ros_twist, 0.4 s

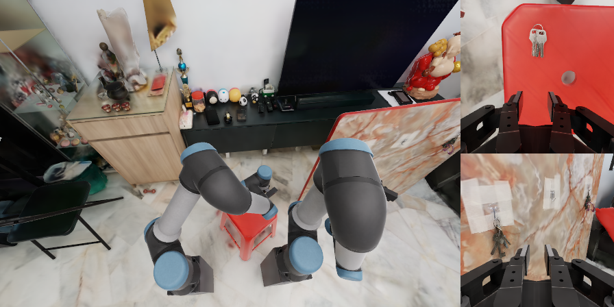R 243 -633 457, 69 -69 -22, -69 -72 5, 20. L 378 -177 111, 0 0 -100, -52 85 0, 32. Camera -91 23 1173, 62 -4 -79, -9 -100 -3

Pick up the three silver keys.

right_twist: {linear: {x: 0.003, y: -0.002, z: -0.002}, angular: {x: -0.01, y: 0.00, z: -0.01}}
right_gripper: {position: 0.020}
left_twist: {linear: {x: -0.032, y: -0.021, z: -0.038}, angular: {x: 0.00, y: 0.00, z: 0.00}}
left_gripper: {position: 0.032}
